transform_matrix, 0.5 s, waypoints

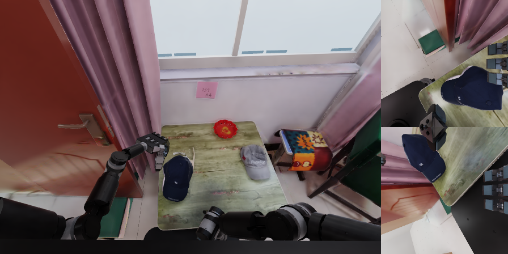R 288 -61 153, 65 71 -25, 63 -32 71, 110, tips -112 -43 143, -156 -167 133, -131 -189 133, -105 -209 125. L 542 185 295, -49 23 -84, 86 27 -43, 114, tips -112 41 144, -161 175 130, -136 196 130, -109 215 122. Base. Camera 43 -2 1156, 66 1 -75, 1 -100 0
right matrix: -0.424 0.626 0.654 0.288 0.623 -0.322 0.713 -0.061 0.657 0.710 -0.253 0.153; gripper: 0.110; thumb: -0.112 -0.043 0.143; index: -0.156 -0.167 0.133; middle: -0.131 -0.189 0.133; ring: -0.105 -0.209 0.125
left matrix: -0.124 0.862 -0.491 0.542 0.936 0.266 0.230 0.185 0.329 -0.431 -0.840 0.295; gripper: 0.114; thumb: -0.112 0.041 0.144; index: -0.161 0.175 0.130; middle: -0.136 0.196 0.130; ring: -0.109 0.215 0.122
base: 0.000 0.000 0.000

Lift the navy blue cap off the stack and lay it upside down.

right matrix: -0.425 0.625 0.655 0.288 0.623 -0.324 0.712 -0.061 0.657 0.711 -0.252 0.152; gripper: 0.109; thumb: -0.112 -0.042 0.144; index: -0.155 -0.167 0.134; middle: -0.131 -0.190 0.133; ring: -0.104 -0.208 0.126
left matrix: -0.124 0.863 -0.491 0.542 0.936 0.266 0.230 0.184 0.329 -0.431 -0.840 0.295; index: -0.161 0.174 0.130; middle: -0.135 0.196 0.130
base: 0.025 0.005 -0.006
